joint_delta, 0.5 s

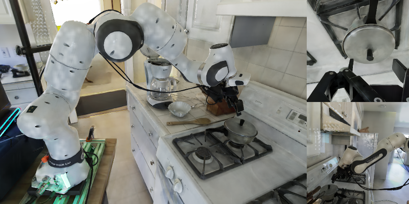R joints -1 29 19 -98 -24 150 27, 746 203 190, 44 5 -90, -12 99 0, 71. Camera 327 -501 617, 2 88 -48, 100 -1 2

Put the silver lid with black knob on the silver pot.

R500506499506501501491499
